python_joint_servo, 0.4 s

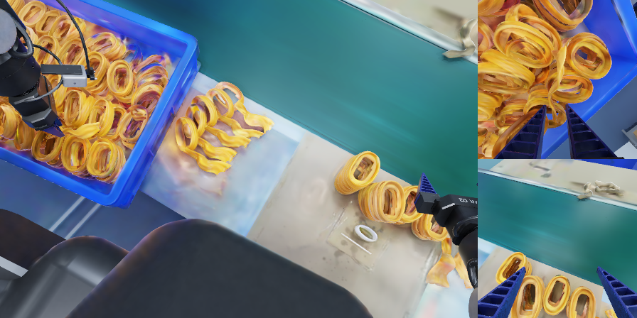R joints 2 -49 -12 -128 -52 61 -86, 432 -311 213, 76 23 -60, 30 -95 1, 103. L joints -25 108 -50 -101 116 64 132, 200 453 149, -17 -19 -97, -63 -73 26, 29. Camera 143 -3 870, 22 11 -97, 44 -90 0
right.servo_j([0.027, -0.858, -0.211, -2.228, -0.902, 1.066, -1.503])
right.gripper.move(0.103)
left.servo_j([-0.433, 1.885, -0.866, -1.757, 2.019, 1.123, 2.307])
left.gripper.move(0.029)

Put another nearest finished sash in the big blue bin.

left.servo_j([-0.556, 1.869, -0.750, -1.969, 1.895, 1.255, 2.100])
left.gripper.move(0.030)
